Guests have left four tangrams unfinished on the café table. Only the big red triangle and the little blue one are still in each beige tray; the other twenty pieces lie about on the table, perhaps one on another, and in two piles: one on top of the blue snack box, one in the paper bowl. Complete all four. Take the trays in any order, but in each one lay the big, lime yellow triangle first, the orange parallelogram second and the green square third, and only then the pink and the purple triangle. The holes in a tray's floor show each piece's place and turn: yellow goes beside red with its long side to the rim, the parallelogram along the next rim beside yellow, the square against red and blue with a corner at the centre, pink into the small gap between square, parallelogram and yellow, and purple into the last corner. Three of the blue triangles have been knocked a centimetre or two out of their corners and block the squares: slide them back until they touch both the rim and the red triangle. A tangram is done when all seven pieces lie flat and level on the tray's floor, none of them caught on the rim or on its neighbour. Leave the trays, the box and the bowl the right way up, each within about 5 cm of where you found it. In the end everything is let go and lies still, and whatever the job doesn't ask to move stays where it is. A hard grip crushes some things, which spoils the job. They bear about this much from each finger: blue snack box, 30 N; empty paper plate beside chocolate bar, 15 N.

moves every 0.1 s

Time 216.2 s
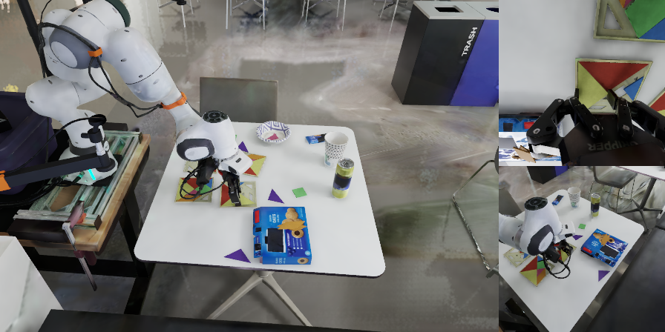C541 R488734467517598500498500600058e401586470

R500498500
R501498500
R501497500
R501497500
R501497500
R501498500
R501498500
hold
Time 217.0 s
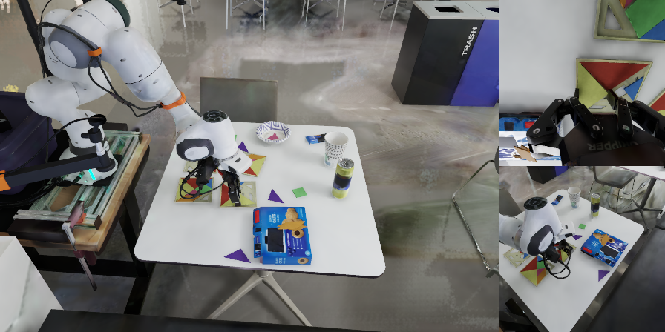C541 R488733467518598500499500600058e401586470

hold
hold
hold
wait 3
R499500500500500501507
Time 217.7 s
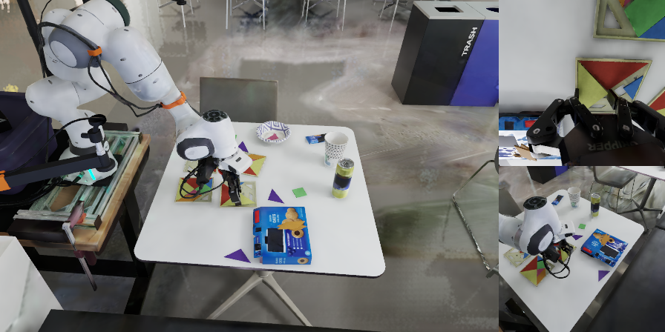C541 R488733467518598500499500600058e400586470

R499500500500500501507
R499500500500500501507
R499500499500500501505
hold
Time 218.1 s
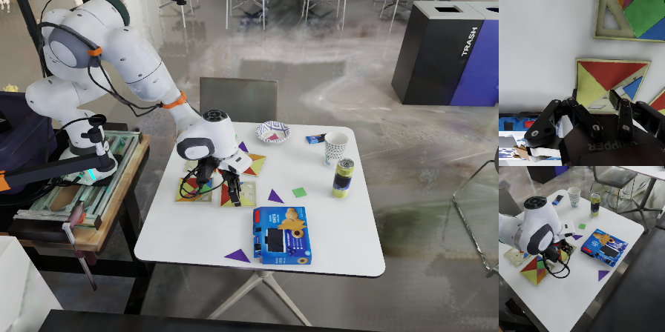C541 R488733467517599500499500600065e400586470

hold
hold
hold
hold
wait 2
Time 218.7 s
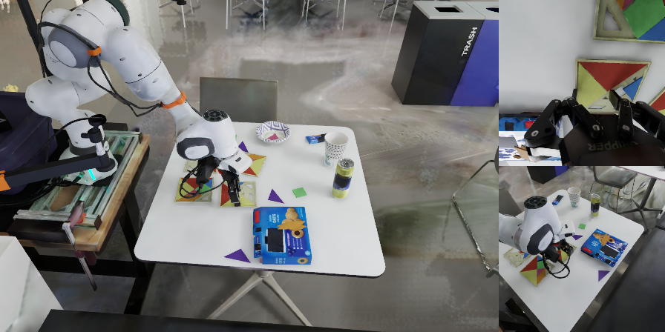C541 R487733467517599500499500600065e400585470

R502494500500501500460
R502487501500503500460
R503481505502516501460
R504478510504528503460
